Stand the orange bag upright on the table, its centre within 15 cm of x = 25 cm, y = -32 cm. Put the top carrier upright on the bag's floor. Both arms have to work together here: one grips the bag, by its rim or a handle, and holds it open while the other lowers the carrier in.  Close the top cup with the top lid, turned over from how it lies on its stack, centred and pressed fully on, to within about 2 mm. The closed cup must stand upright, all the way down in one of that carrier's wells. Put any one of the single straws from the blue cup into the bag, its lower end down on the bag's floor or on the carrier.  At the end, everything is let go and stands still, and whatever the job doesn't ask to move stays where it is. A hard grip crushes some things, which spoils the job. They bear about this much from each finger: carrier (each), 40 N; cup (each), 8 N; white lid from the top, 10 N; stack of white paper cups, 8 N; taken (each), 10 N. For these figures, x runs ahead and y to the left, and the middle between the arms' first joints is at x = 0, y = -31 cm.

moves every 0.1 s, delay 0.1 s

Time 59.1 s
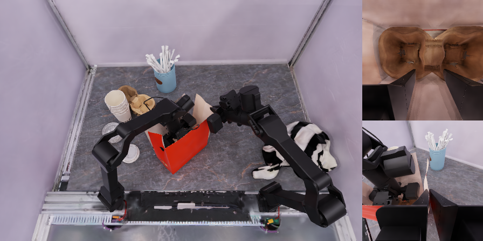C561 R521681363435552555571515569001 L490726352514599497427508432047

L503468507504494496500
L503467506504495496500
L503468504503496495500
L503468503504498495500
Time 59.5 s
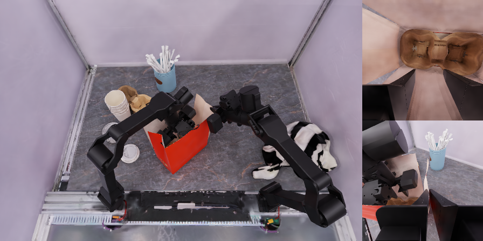C561 R521681363435552555571515569001 L491713354519598504432516428047

L502468503504499495500
L501467503504499496500
L501467503504500496500
L502467503504501496500
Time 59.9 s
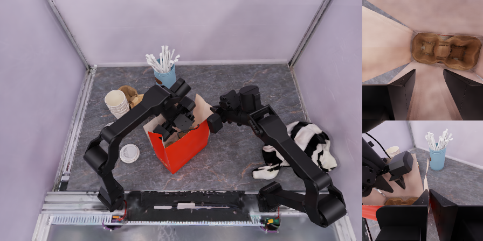C561 R521681363435552555571515569001 L492702355524597508434522428047

L502467504504501495500
L503467503504501495500
L503466503505501495500
L504464502506501495500
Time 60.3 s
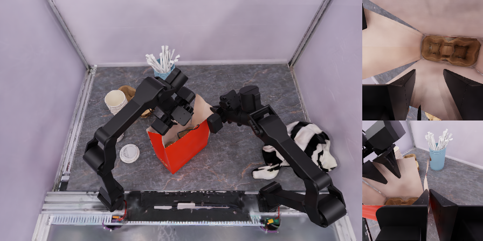C561 R521681363435552555571515569001 L493687357531594514436531430047

L504463501506502494500
L502459491510503493526
L500456482514503493526
L497454475516502492526
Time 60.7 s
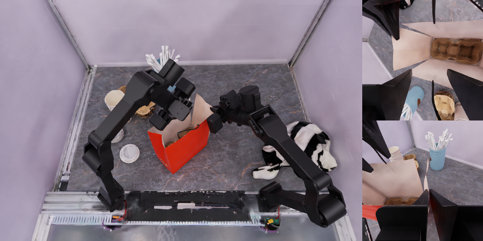C561 R521681363435552555571515569001 L494672355539589523437544437067

L493454474516502491510
L487455474515501490506
L484455474514501490500
L480456479511499489500
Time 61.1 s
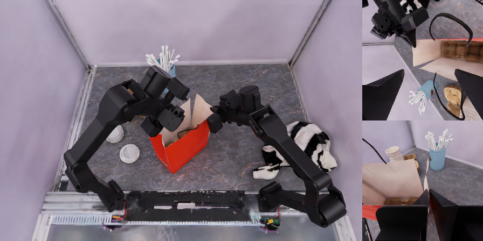C561 R521681363435552555571515569001 L492656346549578538440562449086

L477456482510498488500
L474464495507493488500
L473472505505488489500
L473478512503485490500
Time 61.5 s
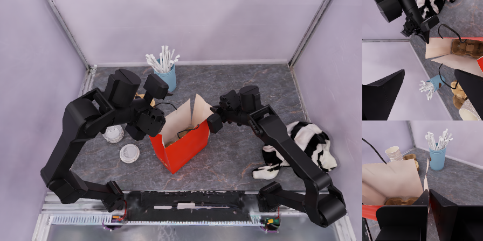C561 R521681363435552555571515569001 L482638341558563552455578456085

L474479512503486489500
L474479513503486489500
L474479512503486489500
L474480512503486489500
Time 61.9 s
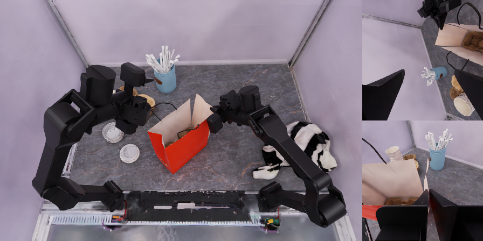C561 R521681363435552555571515569001 L472630346554552566476585452085

L473480512504486489500
L474480512503486489500
L475480512503486489500
L475480511503486489500
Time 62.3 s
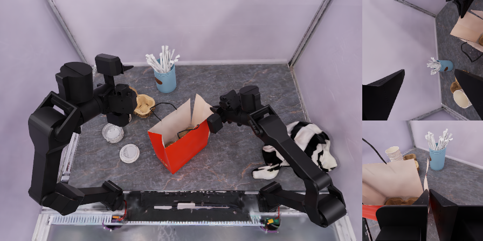C561 R521681363435552555571515569001 L461622352546542578499589454085

L474480512503486489500
L484487506502491494500
L495495502501497498500
hold
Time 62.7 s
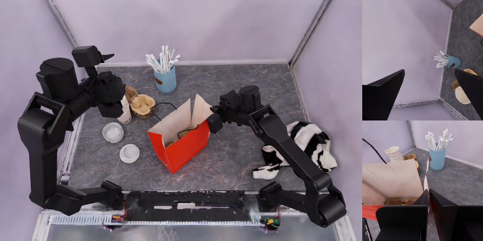C561 R521681363435552555571515569001 L453616355538534586516589458085

hold
hold
hold
L500502501499500499500
L501509505496498498500
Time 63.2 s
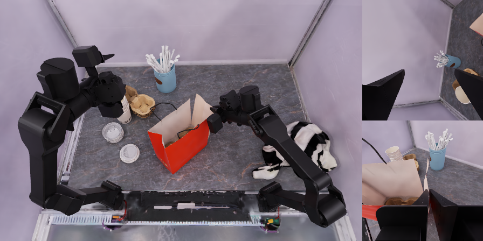C561 R521681363435552555571515569001 L453616355538534586516589457085

L501519510492496497500
L500529515489494494500
L499539518486492493500
L498548519483490491500
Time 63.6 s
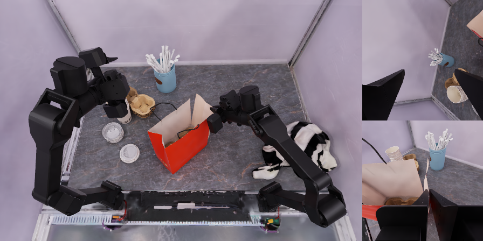C561 R521681363435552555571515569001 L453625360534543584523582448085

L496556518480487490500
L494564517479485489500
L491570514478483489500
L488575510477481489500
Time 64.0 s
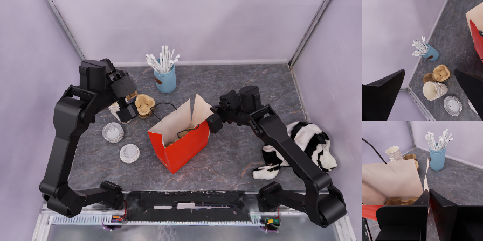C561 R521681363435552555571515569001 L451649366526561575545561435085

L485579503477479489500
L483580497478477489500
L482580491478476489500
L481578484479476490500
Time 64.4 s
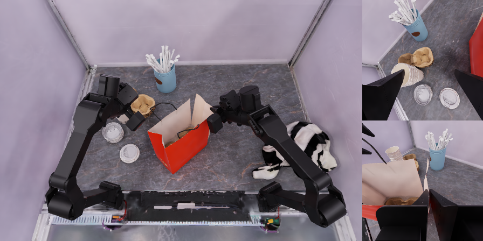C561 R521681363435552555571515569001 L445681366515580558572532438085

L481575479480476492500
L482569475482477493500
L484562472484478494500
L485554471486480496500
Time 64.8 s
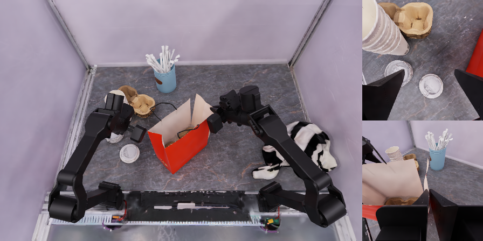C561 R521681363435552555571515569001 L437710357508592539591509460085

L488545472487482497500
L490535476490485497500
L493525482493489498500
L496514490496494499500
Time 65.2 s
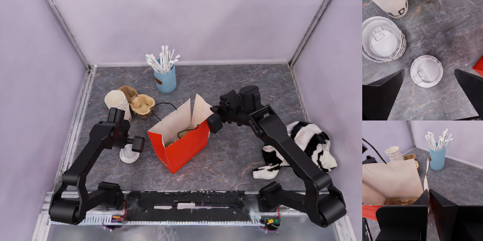C561 R521681363435552555571515569001 L432727346504597524598501482085

L499505496
hold
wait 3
L500505500
L500509500
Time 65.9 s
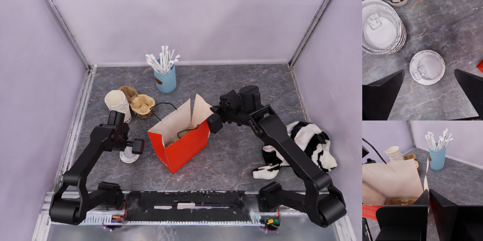C561 R521681363435552555571515569001 L432729344504597522599500485085

L499509500
L500508499
L500508499
L500507500
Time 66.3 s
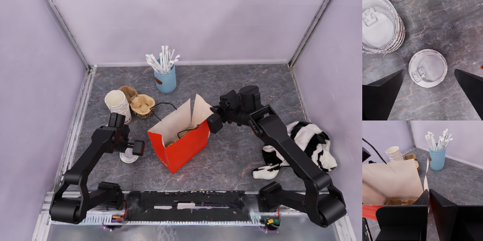C561 R521681363435552555571515569001 L432733344504597522599500485085

L499506500
L500506500
L500505500
L500505501
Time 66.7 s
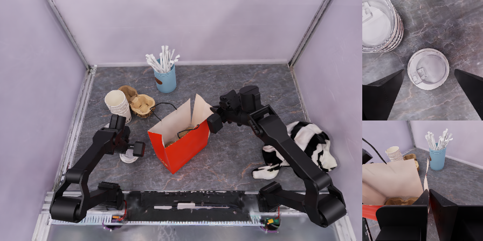C561 R521681363435552555571515569001 L432735344504597522599500485085

L500504500
L500505500
L500504500
L500504501
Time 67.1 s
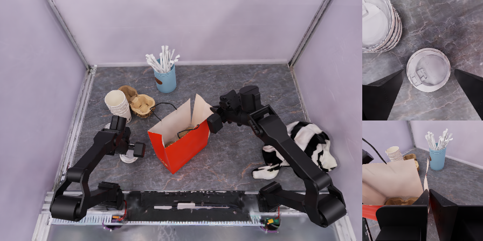C561 R521681363435552555571515569001 L432737344504597522599500485085

L500504501
L500504500
L500505500
L500505500
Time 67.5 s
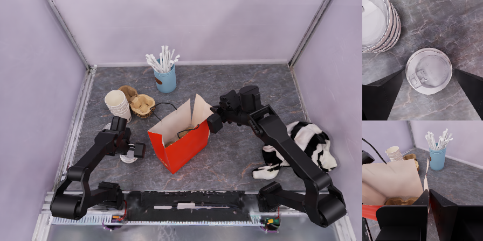C561 R521681363435552555571515569001 L432739344504597522599500485085

L500505500
L500503500
hold
L500500500501500500489
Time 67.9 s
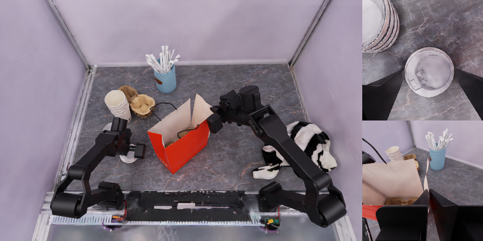C561 R521681363435552555571515569001 L432740344504597522599500485085

L500500500501500500489
hold
hold
hold
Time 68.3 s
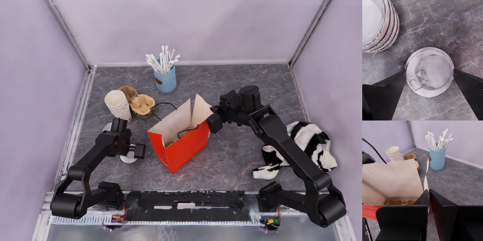C561 R521681363435552555571515569001 L432740344504597523599500485076

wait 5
L500480502
L499460505
L499451513501499500500
L499455519501498500500
L500455523502498500500
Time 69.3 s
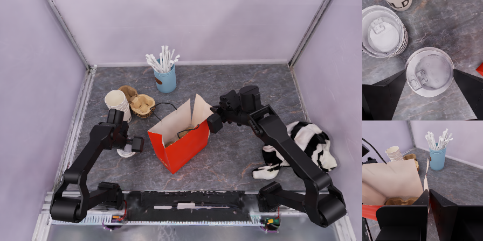C561 R521681363435552555571515569001 L431726347503597524599500486076

L499456522502498500500
L498456522502498499500
L498456523502498499500
L499456523502498500500
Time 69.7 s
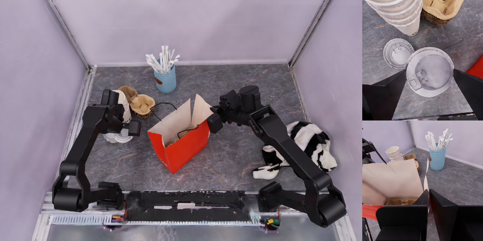C561 R521681363435552555571515569001 L431708357503596527599500489076

L499456523502498500500
L499456522502498500500
L499455522502498500500
L500473513
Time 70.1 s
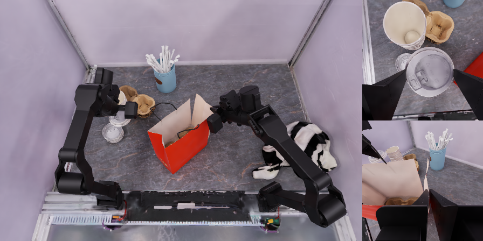C561 R521681363435552555571515569001 L431690367503595530600500491076

L500492504
L499501500
hold
hold
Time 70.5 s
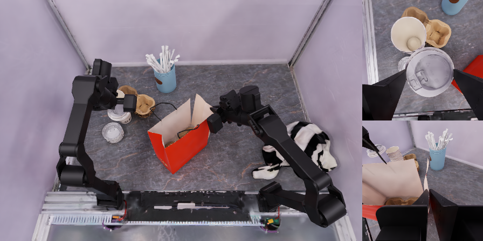C561 R521681363435552555571515569001 L431686369503595530600500492076

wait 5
L500499507499498500500
L499499522496494500500
L499499533494491500500
L499501528495493500500
L499502513497496500500
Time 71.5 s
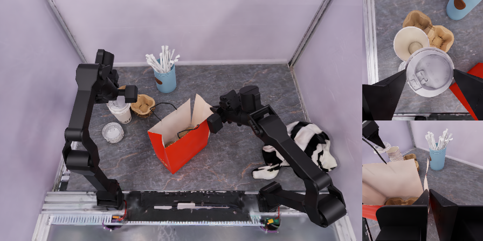C561 R521681363435552555571515569001 L430686378500597525600499500076

L499501503
hold
hold
hold
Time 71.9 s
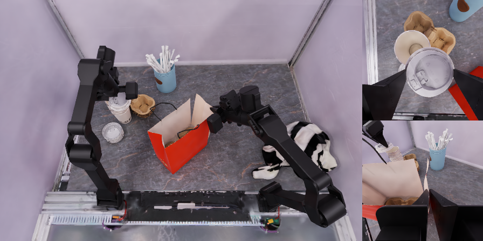C561 R521681363435552555571515569001 L430686380500597523600500502076

hold
L497501504
L493503508
L491504510
L491504510
L491504510
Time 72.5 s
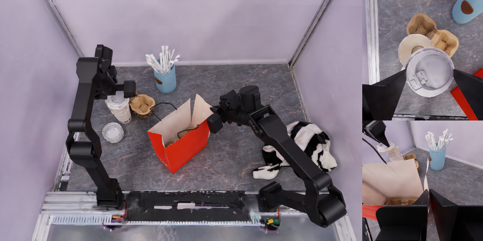C561 R521681363435552555571515569001 L427688383499597523600500503076

L492504510
L495502507
L495502506
L494502507
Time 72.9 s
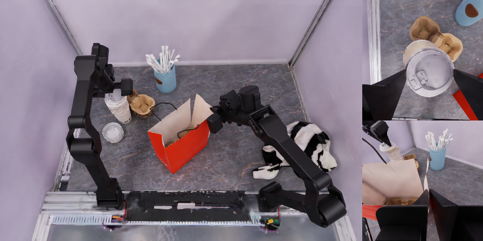C561 R521681363435552555571515569001 L424689386500597523600500503076

L495503507
L495503506
L495502506
L495503506
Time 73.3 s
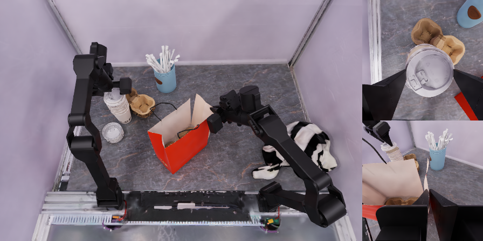C561 R521681363435552555571515569001 L422690388500597523600500503076

L497502504
L498503503
L499505502
L499506502
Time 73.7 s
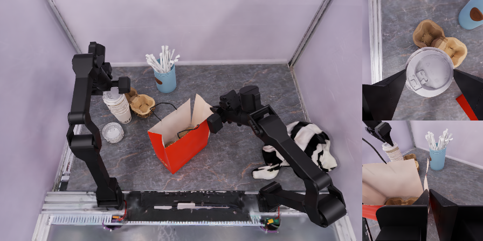C561 R521681363435552555571515569001 L421691390500597523600500503076

L499506502
L499503501
L500503500
L500503500
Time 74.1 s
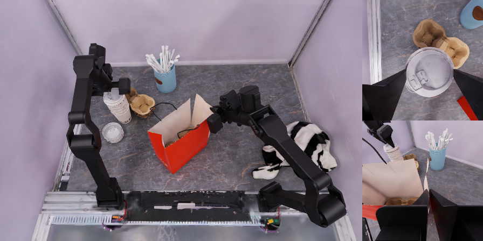C561 R521681363435552555571515569001 L420694390500597523600500503076

L501504500
L500505500
L500504501
L500503500
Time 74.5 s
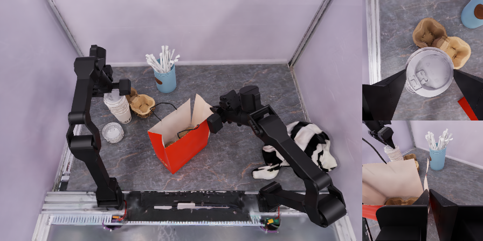C561 R521681363435552555571515569001 L420695390500597523600500503076

L500503500
L500505500
L500505500
L500505500
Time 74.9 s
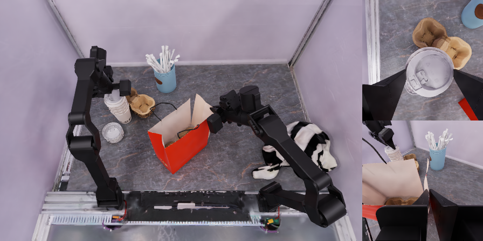C561 R521681363435552555571515569001 L420697390500597523600500503076

L500504500
L500503500
L500502500
hold
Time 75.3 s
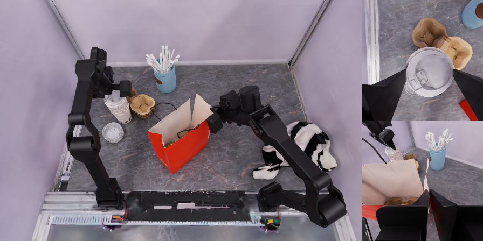C561 R521681363435552555571515569001 L420697390500597524600500503076

L501502500
L500502500
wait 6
L500496499
L500492499
L500484500501500500500
L500477500
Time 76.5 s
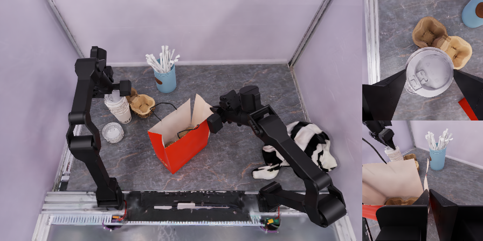C561 R521681363435552555571515569001 L420696390500597523600499503076

L500472500504500501500
L500468500507500501500
L500463500511500500500
L499458499514500500500
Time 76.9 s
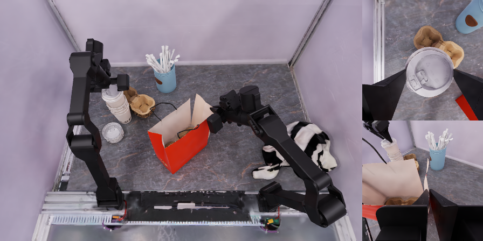C561 R521681363435552555571515569001 L421685391499596529600500503076

L502452498517502500500
L506447496519503501500
L516456489516509502500
L524468483513514503500
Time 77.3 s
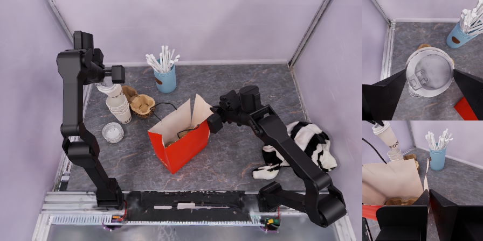C561 R521681363435552555571515569001 L422666390500587550600500499076

L528476480510517504500
L529477480510517504500
L529475479511516504500
L528475480511516504500
